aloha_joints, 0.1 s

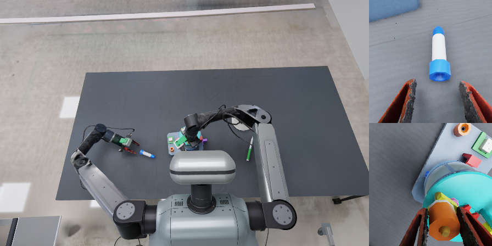R joints 41 173 -69 -3 -87 -19, 356 28 196, 1 6 -100, 84 54 5, 24. L joints -11 131 -123 -50 83 123, 373 347 37, -32 -77 -55, -92 39 -1, 42. Camera 23 44 1189, 40 1 -92, -3 -100 -2
[-0.200, 2.285, -2.145, -0.878, 1.444, 2.146, 0.45, 0.716, 3.025, -1.212, -0.061, -1.524, -0.326, 0.26]

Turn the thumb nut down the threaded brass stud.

[-0.200, 2.285, -2.145, -0.878, 1.444, 2.146, 0.46, 0.716, 3.025, -1.211, -0.063, -1.525, -0.279, 0.00]
